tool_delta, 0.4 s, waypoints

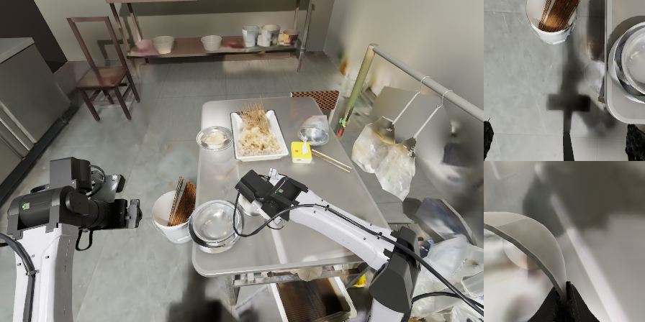R 80 624 409, 9 81 58, 95 11 -30, 5. L -325 523 306, -2 89 46, 100 -2 7, 94. Camera 838, -1 72 69, 100 2 0

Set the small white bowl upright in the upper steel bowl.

R449411506512461508495 L500500500500500500501
